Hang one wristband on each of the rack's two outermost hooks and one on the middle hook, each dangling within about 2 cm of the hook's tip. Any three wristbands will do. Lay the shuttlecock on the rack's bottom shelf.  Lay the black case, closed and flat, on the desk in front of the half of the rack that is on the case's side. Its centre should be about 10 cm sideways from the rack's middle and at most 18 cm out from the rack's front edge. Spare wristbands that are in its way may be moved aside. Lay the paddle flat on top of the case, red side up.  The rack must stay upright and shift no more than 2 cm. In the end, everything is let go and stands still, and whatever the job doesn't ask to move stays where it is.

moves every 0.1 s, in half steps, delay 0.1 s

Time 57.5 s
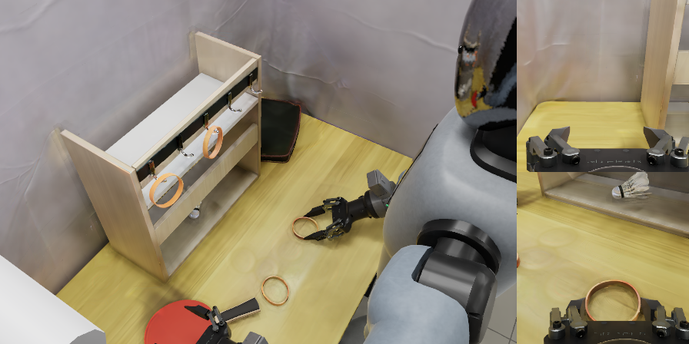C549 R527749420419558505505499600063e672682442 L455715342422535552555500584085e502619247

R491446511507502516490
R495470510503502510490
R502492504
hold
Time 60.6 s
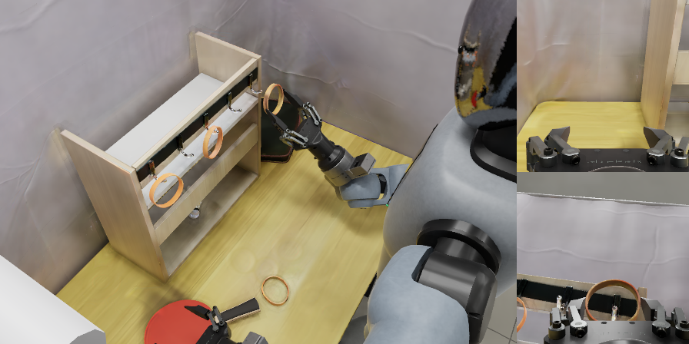C549 R507666447431434529552483584063e648709425 L455715342422535552555500584085e502619247

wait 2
R483502511
R473502520
R475498518
R481502513
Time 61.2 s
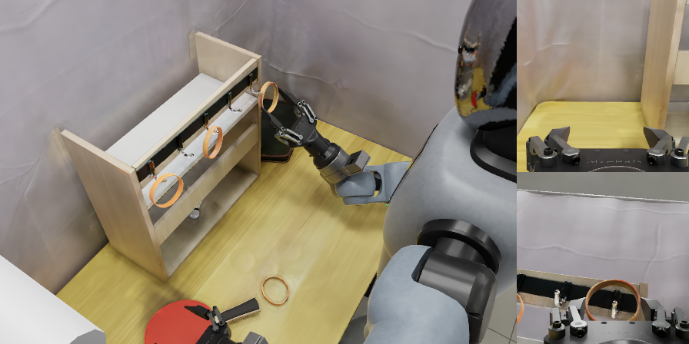C549 R504666450431434529552482584063e646709427 L455715342422535552555500584085e502619247

R481506513e483500523
R483508511e482498525
R486506505
R492512503
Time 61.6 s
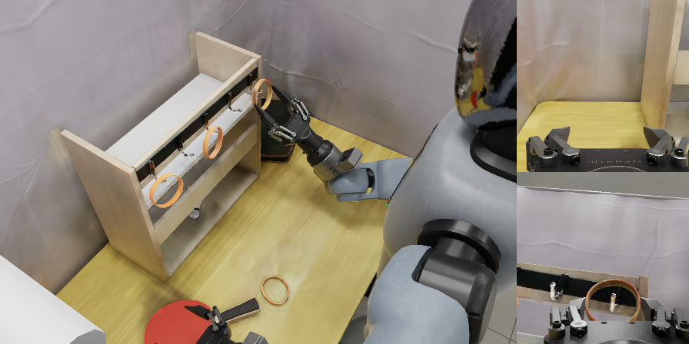C549 R501667452431434529552482584063e643710430 L455715342422535552555500584085e502619247

R496514502
R496518500
R496514498e495496514
R496510498e497496516
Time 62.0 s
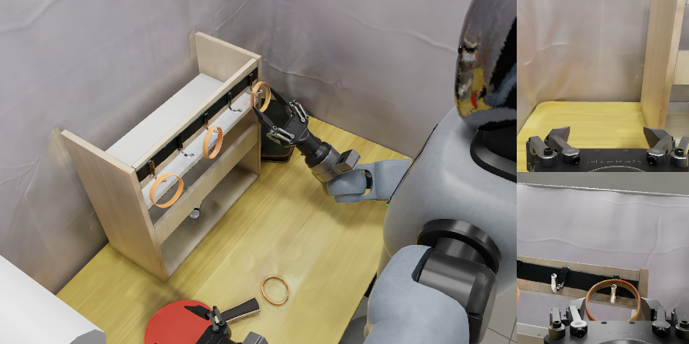C549 R500669453431434529552482584063e642710431 L455715342422535552555500584085e502619247

R496504496
hold
hold
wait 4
R500500500500500500514
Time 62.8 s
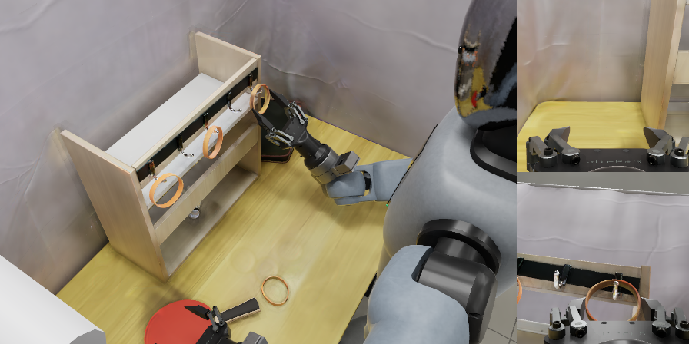C549 R499670453431434529552482584063e641710432 L455715342422535552555500584085e502619247

hold
R502500500500500500518
R502500500500500500510
R525514488500500500508e521486511
